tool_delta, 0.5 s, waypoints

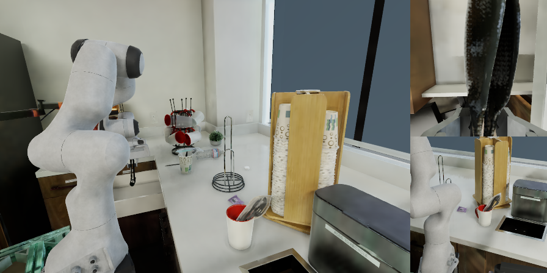R -414 415 1014, 4 99 -12, 96 0 30, 22. Camera 506, -1 26 97, 100 4 0

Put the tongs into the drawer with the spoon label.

R640443620501480499495
